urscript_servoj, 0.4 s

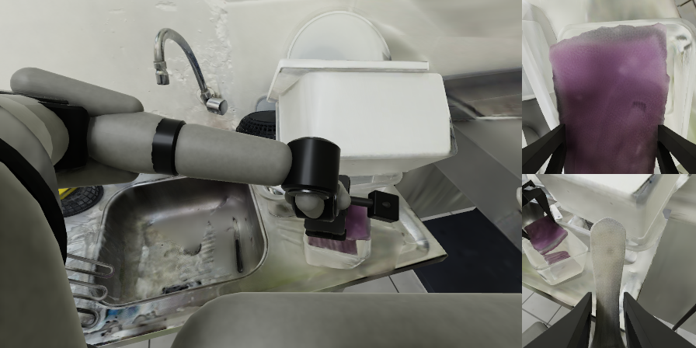R joints 54 23 92 -141 51 29 -88, 267 -362 243, 73 61 -32, 64 -76 0, 25. L joints -64 29 -85 -129 24 64 -10, 355 -78 145, 28 -32 -90, -91 20 -36, 66. Torso joints 709. Base. Camera 62 61 577, 69 0 -73, 0 -100 0
servoj([0.9483, 0.4028, 1.6018, -2.4620, 0.8921, 0.4977, -1.5360]) # right
rq_move(184) # right
servoj([-1.1185, 0.5003, -1.4898, -2.2502, 0.4128, 1.1243, -0.1810]) # left
rq_move(68) # left
set_torso([0.709])
set_base([0.000, 0.000, 0.0000])

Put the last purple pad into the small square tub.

rq_move(255) # right
servoj([-1.1185, 0.4688, -1.4839, -2.2364, 0.4128, 1.1280, -0.1891]) # left
rq_move(183) # left
set_base([0.000, 0.000, 0.0001])
